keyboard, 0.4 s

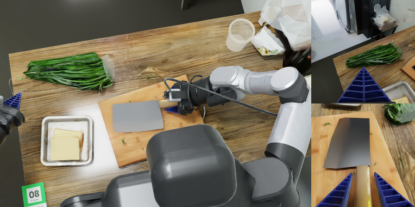R 38 1399 324, -73 68 -7, -14 -4 99, 49. L -441 1215 308, 26 47 84, 96 0 -30, 0. Camera 1444, 0 97 22, 100 0 0

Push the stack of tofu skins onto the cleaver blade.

R> d31 r65 w3 z11
